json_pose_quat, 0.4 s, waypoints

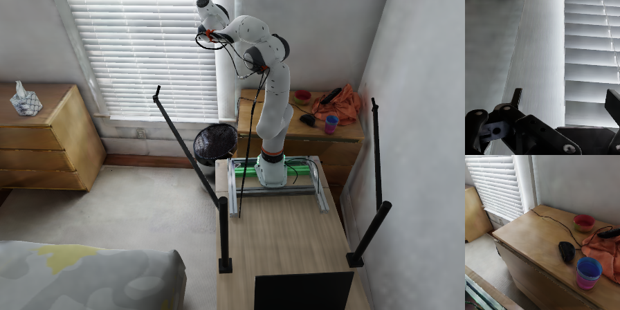R 626 299 501, 62 -13 -78, 11 99 -8, 89. Camera -1206 252 1310, 71 -2 -71, -3 -100 0
{"arm": {"position": [0.626, 0.299, 0.501], "rotation": [0.329, 0.038, 0.942, -0.057], "gripper": 0.089}}

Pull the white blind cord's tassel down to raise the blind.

{"arm": {"position": [0.636, 0.374, 0.609], "rotation": [0.466, 0.037, 0.883, -0.027]}}
